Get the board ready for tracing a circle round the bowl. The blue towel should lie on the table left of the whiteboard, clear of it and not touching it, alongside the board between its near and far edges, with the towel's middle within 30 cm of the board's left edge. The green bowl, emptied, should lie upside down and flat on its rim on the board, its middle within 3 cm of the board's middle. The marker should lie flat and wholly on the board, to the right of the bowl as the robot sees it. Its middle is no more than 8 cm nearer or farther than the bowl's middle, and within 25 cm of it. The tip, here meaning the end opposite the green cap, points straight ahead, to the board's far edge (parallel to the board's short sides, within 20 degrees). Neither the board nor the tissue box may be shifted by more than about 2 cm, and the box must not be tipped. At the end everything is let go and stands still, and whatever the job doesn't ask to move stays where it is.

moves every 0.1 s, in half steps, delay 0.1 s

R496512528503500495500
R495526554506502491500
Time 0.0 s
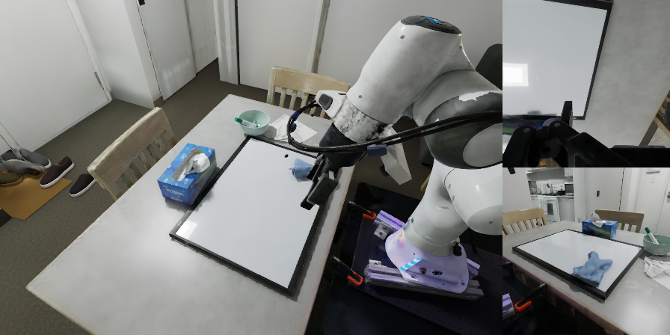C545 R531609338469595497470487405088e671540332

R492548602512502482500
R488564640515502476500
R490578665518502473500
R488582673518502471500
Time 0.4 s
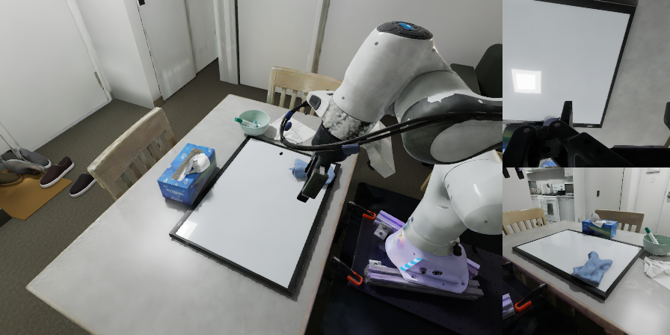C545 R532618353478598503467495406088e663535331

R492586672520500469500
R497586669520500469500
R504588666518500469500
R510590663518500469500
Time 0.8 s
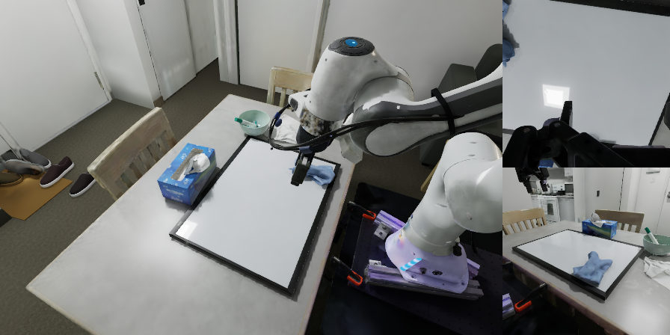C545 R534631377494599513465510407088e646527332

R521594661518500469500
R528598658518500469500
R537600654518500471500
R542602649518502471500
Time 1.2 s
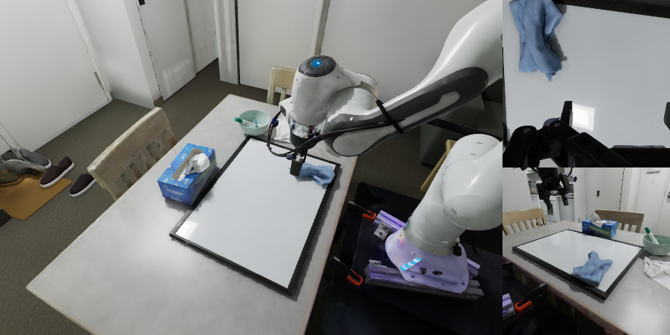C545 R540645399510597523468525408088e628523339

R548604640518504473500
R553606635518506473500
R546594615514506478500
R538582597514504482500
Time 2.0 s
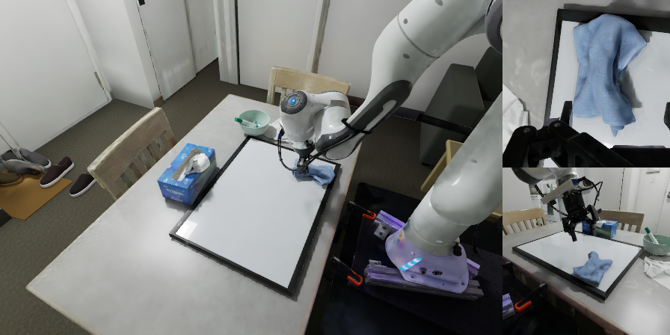C545 R554667424530589533474541413088e606525359

R493492515505502503500
R495494513
R496496511
R498498508
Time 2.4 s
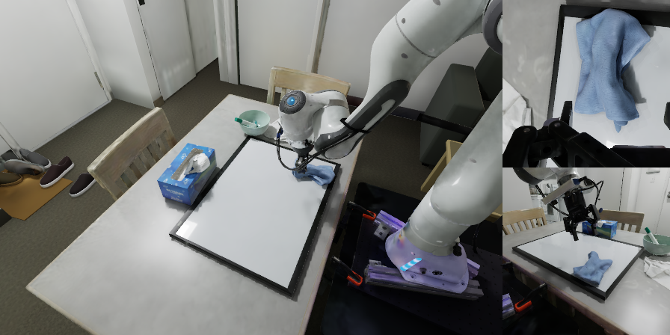C545 R553667426530589534473542414088e606525359

R499500504
hold
hold
hold
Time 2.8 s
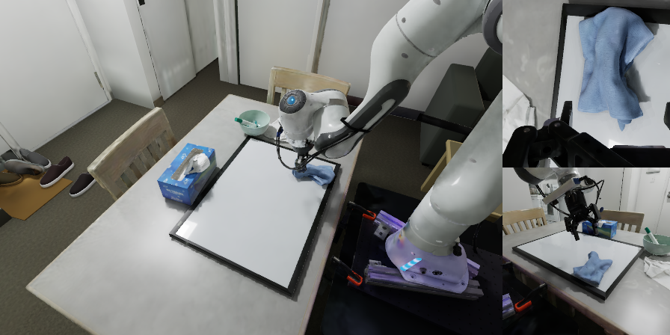C545 R553666426530589535472543414088e605525360

hold
R509522508
R517542516
R529574528
R540598534
R538604534
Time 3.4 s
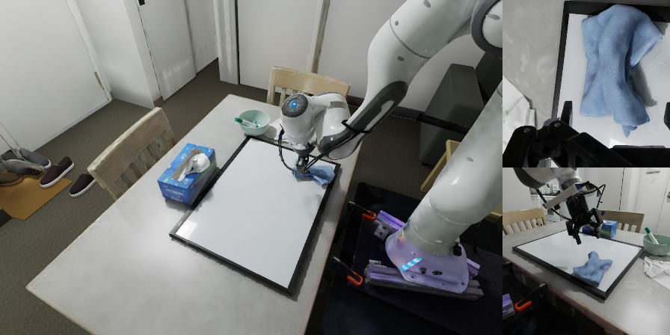C545 R556673430529589536473544414088e603527365

R532598533
R519578528
R509560526
R502534519
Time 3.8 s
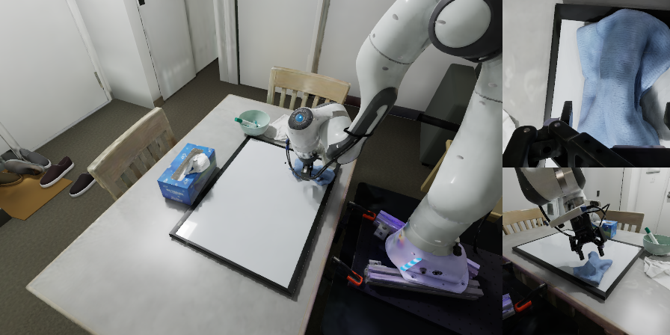C545 R561686433530589534473542414088e597531374

R497516514
R496504509500498500460
R496498507500498500460
R499496506500498500460
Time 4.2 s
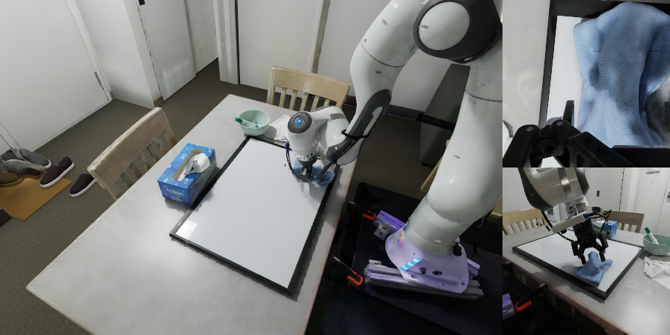C545 R561689434529589534472542413075e595533377

R501498504500500500460
R501498504500500500460
R502498502500498500460
R500498500500498500460
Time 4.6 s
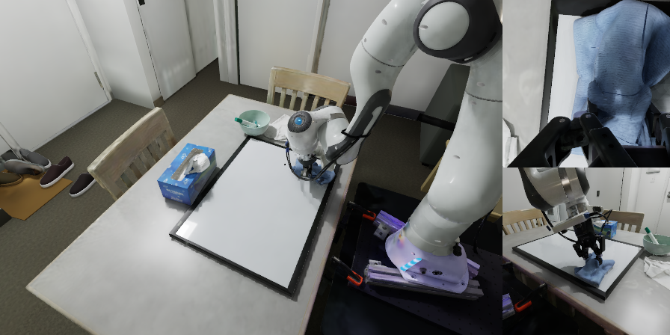C545 R561689435529589534472542414041e595533377

R500498500500498500460
R500498498500498500460
R500498498500498500460
hold
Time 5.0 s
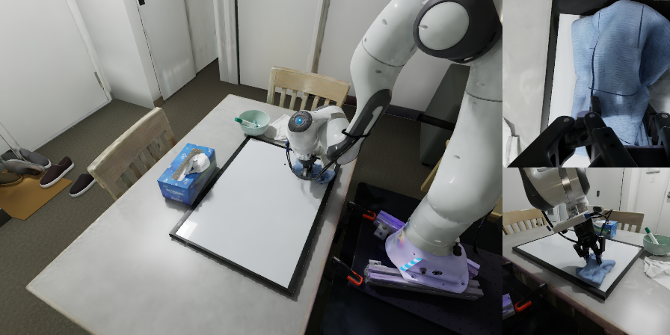C545 R561689435529589534472542414041e595533378

hold
hold
hold
R500476498
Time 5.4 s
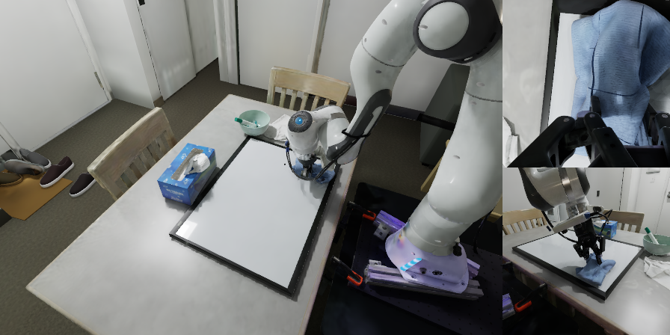C545 R561689435529589534473542413041e596533377

R502454498
R502420498
R505390495
R510382492
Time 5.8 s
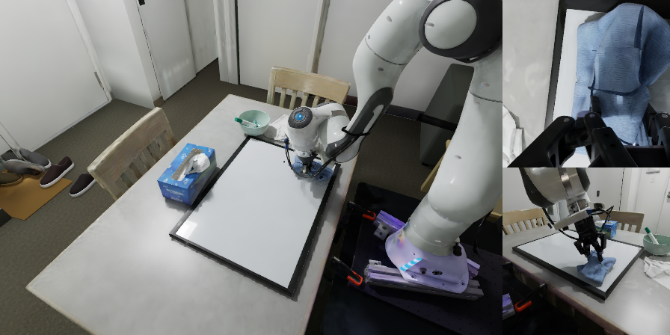C545 R559683437527590534473541413041e599531373

R515386487
R518418481501504496490
R518452479499504494490
R518476479499504494490
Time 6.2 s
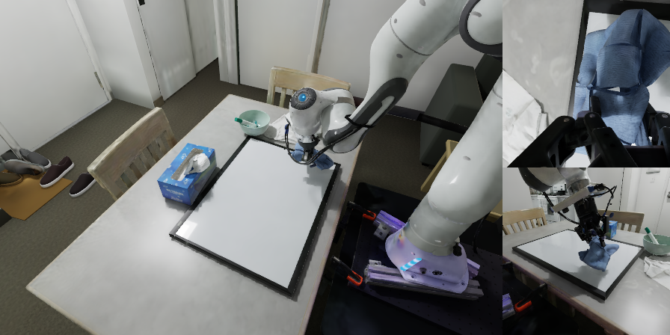C545 R559670437526590536473542413041e605526365

R516490481497504493490
R513494484497504495490
R511494486497506495490
R508492489
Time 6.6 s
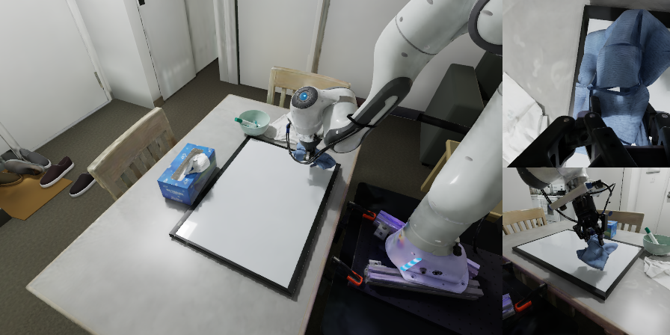C545 R560669436528589535473542413041e606526363

R505492495
R504494499
R504496501
hold
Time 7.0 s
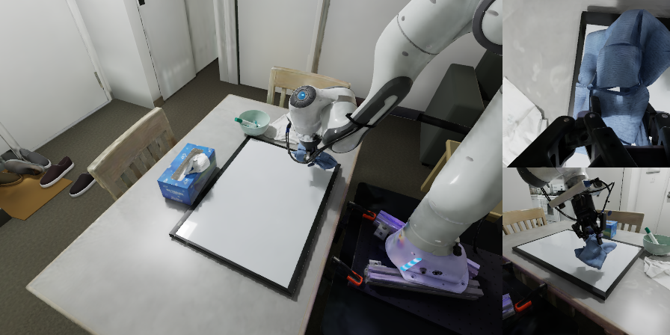C545 R561668435529589534473542414041e607525363

hold
hold
hold
hold
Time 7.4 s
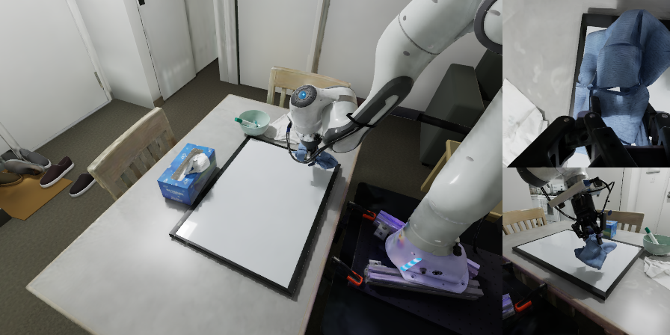C545 R561668435530589534472542414041e607525362

hold
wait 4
R478492477
R460480453
R431470415
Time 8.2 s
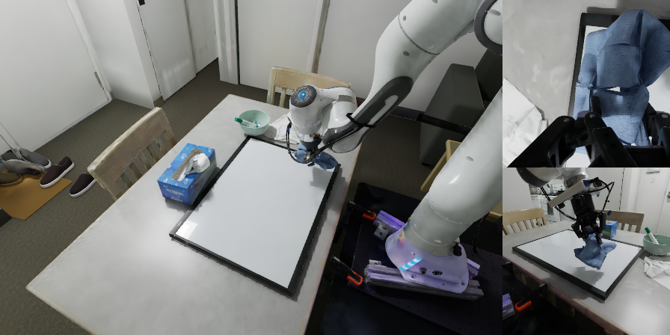C545 R559668433529590533472541413041e607525361

R413462385
R398464366
R392468358
R388478357506504499490
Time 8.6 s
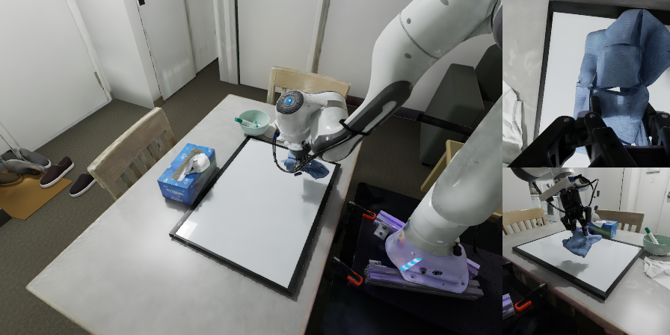C545 R545664414528590533475540412041e606524356

R387488361506504499490
R385494361504506499490
R383504360502506498490
R384510357500508498490
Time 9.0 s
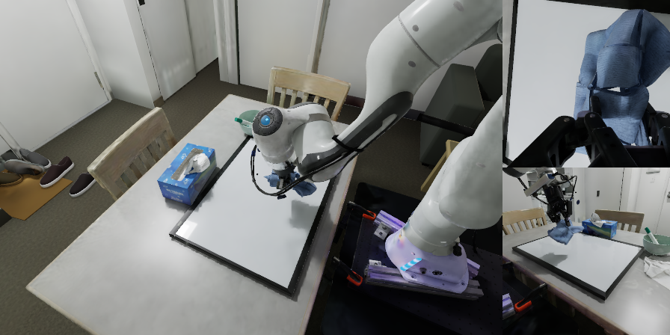C545 R530661392527590535476542412041e602525352

R384514355500508498490
R385516351500508498490
R388516347500510498490
R390516344500510498490
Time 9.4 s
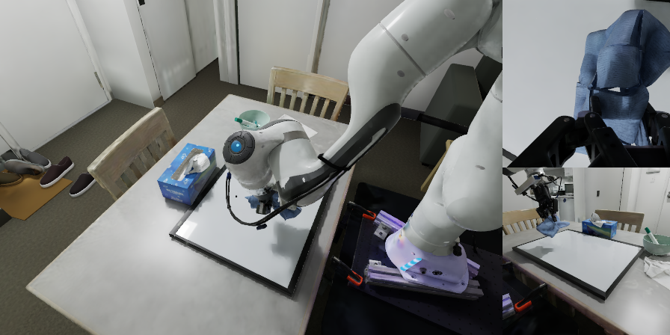C545 R515660369527590535476541412041e593528351

R395516340503510496490
R398518337503510496490
R400520335503510496490
R403522334501510496490
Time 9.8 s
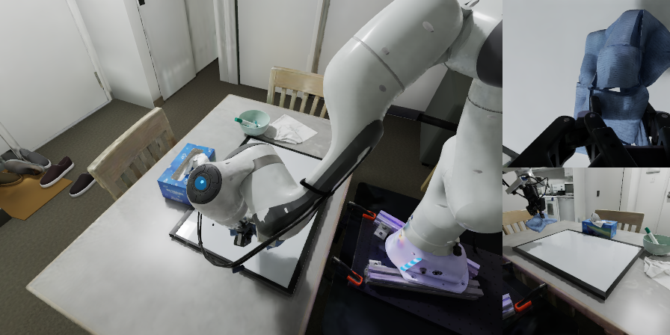C545 R502660345526590535476541412041e581534349

R405522334501510496490
R407532341503510496490
R408544345503510496490
R417570365505510497490
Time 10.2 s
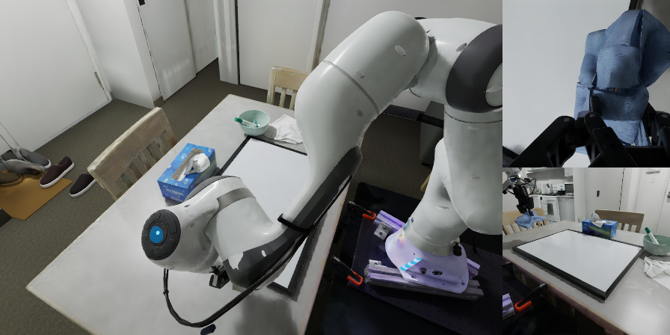C545 R490660321526590534476540411041e569543344

R423594385505510497490
R436622420507510497490
R447640449509510498490
R456638475511508498490
